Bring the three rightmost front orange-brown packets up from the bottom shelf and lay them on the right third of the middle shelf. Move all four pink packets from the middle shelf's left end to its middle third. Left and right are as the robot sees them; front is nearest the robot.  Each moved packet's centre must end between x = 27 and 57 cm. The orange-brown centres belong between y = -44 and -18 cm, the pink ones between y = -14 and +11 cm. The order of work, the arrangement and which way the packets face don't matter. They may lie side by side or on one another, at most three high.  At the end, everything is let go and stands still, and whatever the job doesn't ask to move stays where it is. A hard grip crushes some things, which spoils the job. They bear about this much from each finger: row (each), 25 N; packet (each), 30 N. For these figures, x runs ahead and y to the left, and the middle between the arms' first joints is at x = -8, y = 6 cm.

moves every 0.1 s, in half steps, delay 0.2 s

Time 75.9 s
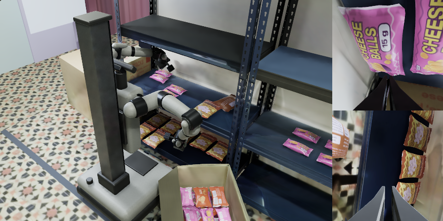C535 R518810602507577563539440570009e523703523 L488745739492588546425525438003e415682672

L516552494
L509548498
L528524478
L546516455500498500500
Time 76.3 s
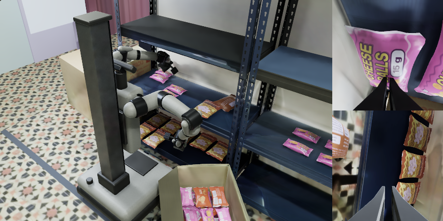C535 R518810602507577563539440570009e523703523 L493751740488589544432525431003e425688673

L566514429
L574512414
L574514411
L571514414497502503500
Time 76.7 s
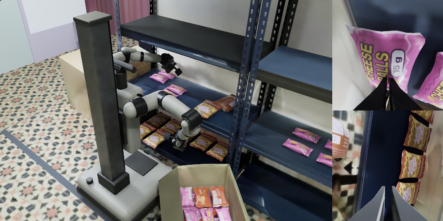C535 R518810602507577563539440570009e523703523 L501751734488588546435528430003e430689671

L571514414
L568514414
L570514413497500503500
L570514413
